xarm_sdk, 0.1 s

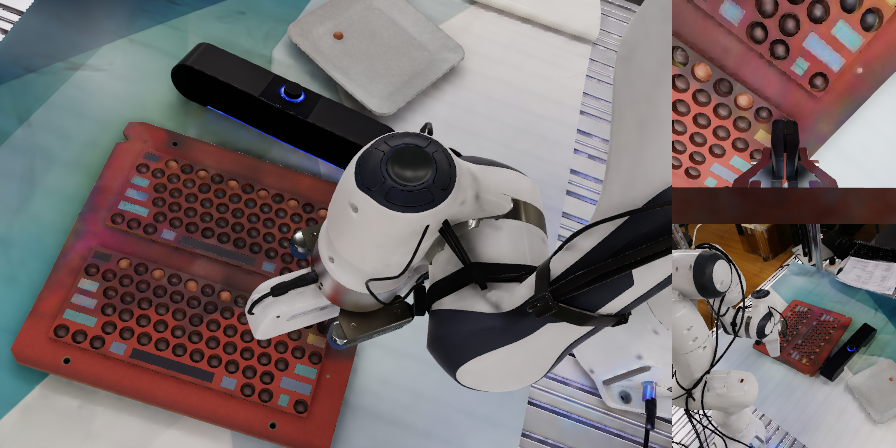R 358 137 33, 1 0 -100, -76 -65 -1, 0. Camera 385 415 733, 1 -50 -87, -93 -31 18
arm.set_servo_cartesian([358.0, 136.5, 33.2, -179.3, -0.3, -49.1])
arm.set_gripper_position(0)

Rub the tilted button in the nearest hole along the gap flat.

arm.set_servo_cartesian([358.5, 142.4, 37.2, -179.7, -0.2, -49.1])
